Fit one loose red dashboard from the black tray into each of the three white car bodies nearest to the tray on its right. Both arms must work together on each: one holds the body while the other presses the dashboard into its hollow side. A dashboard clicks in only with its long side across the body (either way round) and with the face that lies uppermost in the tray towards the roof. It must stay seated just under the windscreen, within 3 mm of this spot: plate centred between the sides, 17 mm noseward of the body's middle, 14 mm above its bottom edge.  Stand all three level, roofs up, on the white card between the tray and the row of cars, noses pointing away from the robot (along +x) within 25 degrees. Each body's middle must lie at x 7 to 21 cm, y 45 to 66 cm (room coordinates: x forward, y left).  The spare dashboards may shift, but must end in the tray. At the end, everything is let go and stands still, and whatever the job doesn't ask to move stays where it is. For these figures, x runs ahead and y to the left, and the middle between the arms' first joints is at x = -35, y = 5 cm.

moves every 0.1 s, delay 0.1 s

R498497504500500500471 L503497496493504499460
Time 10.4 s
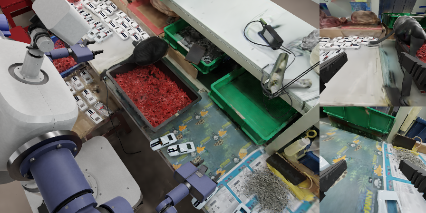C559 R556735314573539556567475430082e446713207 L417719477574534557561501421082e294705383

R496495507499500500471 L505492494486508498460
R496494508496497501482 L506489494484510497466
R495494509493493502494 L506489494484510497483
R495493509491492502500 L507489494484510497492
R496494509491492502500 L507488493484510497500
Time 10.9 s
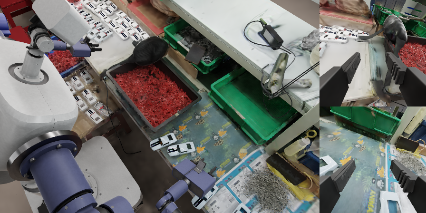C559 R554731317569544557571473435055e451713206 L420717473583544535548477415039e283702408

R496493509491492503500 L506488493485510498500
R496493508491492502500 L507488493485510498500
R499496505495495501500 L504492497491506498500
L501495501498502499500
R501502500 L501497501
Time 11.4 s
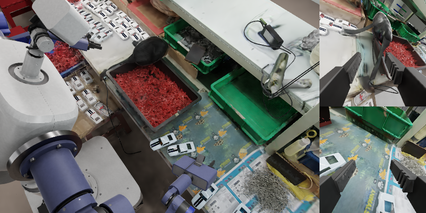C559 R552728321561553559579468448054e466713204 L422713470587548512535457417037e276692434

R501502499 L501497501
L501497501
L501496500
L500498500
hold
hold
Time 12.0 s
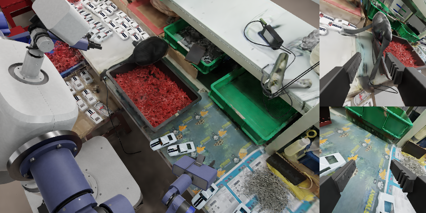C559 R552728321560553559579468448054e466713205 L422713470587547512535457417037e276692435

hold
R502503502500500501500e501503505
R508510508499500505500e505509518
R513517517497500510500e513517537
R512519531497498514500e520521554
R505516547498493517500e526520567
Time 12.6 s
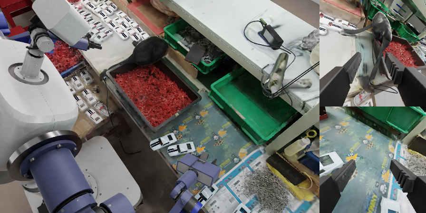C559 R555734326554562557583474450054e471717216 L422713470587547512535457417037e276692435

R495507562500487519500e531515577
R483492574501482519500e534508582
R472478578502478517500e535499583
R465466574503475513500e532491576
R463461562504475510500e527486565
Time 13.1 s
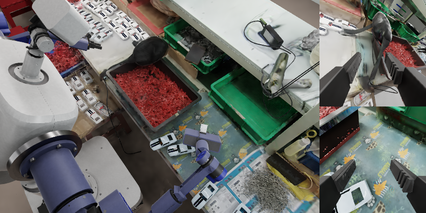C559 R547733359512574566598503479054e486722253 L422713470587547512535457417037e276692435

R468465546504480507500e520486550
R480477527502488503500e512490530
R492490511501495501500e505495512
R499497502
hold
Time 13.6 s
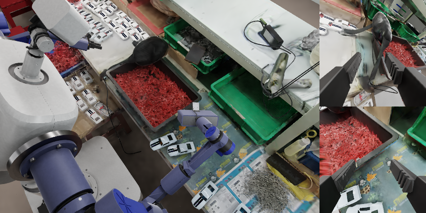C559 R536721376489571570599512503054e494717273 L422713470587547512535457417037e276692435

hold
hold
R496502505499498500500e501498504
R485507518496494501500e504494515
R470512533492489501500e506488530
R456515543488484500500e508481542
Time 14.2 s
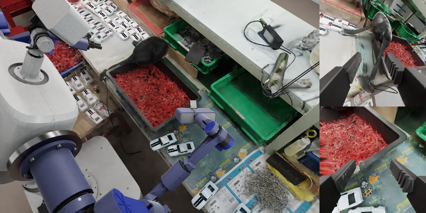C559 R532724381484574565599513509054e496715278 L422713470587547512535457417037e276692435

R446517545484480497500e510474549
R443518540481477492500e510468552
R448518531479476488500e508464552
R459515520478477484500e506461550
R473511509479480481500e504461543
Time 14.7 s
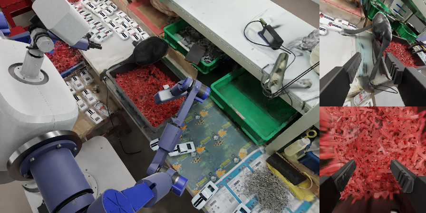C559 R505734400476593528590510542054e500701301 L422713470587547512535457417037e276692435

R488507503482484480500e502465535
R498503500487489483500e501473525
R502500499492494490500e500483515
R501499499497497496500e500493506
hold
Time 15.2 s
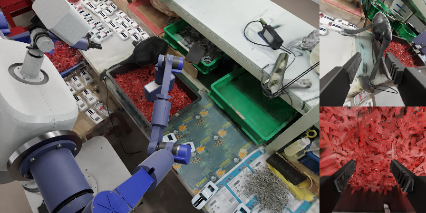C559 R501737401499600501580501559054e501687316 L422713470587547512535457417037e276692435

hold
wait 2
R500506501500494500500e504499499
R502518500500480500500e512496495
R504526498500472500500e518495492
R505522497500478500500e516495493
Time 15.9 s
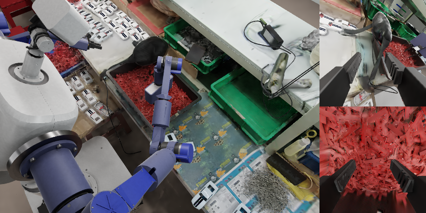C559 R500742401499600501566500575054e503686315 L422713470587547512535457417037e276692435

R504510498500491500500e507497497
R502502499
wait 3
R500502500e499500500
R501507499e499502499
R502508499e499502499
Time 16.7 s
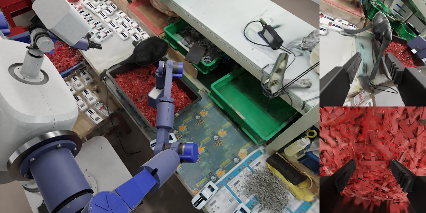C559 R501746400499600501555500583054e507685314 L422713470587547512535457417037e276692435

R501505499e499501500
hold
hold
hold
hold
R500500500500500499478 L503496497
